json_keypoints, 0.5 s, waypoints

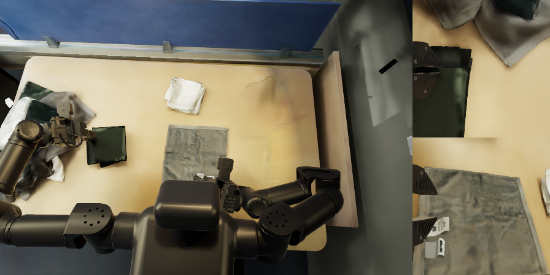R 199 -27 110, 33 43 -84, 1 -89 -45, 35. L 364 470 100, 13 2 -99, 22 -97 1, 9. Camera 50 -42 1193, 30 0 -96, 4 -100 1
{"right": {"points": [159.4, -79.1, 210.8, 199.0, -3.2, 122.5, 199.4, -51.7, 97.7]}, "left": {"points": [348.0, 467.1, 219.2, 367.0, 456.1, 100.4, 360.6, 484.1, 100.2]}}

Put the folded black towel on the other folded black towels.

{"right": {"points": [159.5, -79.1, 210.8, 199.2, -3.0, 122.6, 199.5, -51.9, 97.7]}, "left": {"points": [344.2, 477.5, 202.6, 361.6, 471.1, 83.6, 357.1, 490.6, 83.6]}}
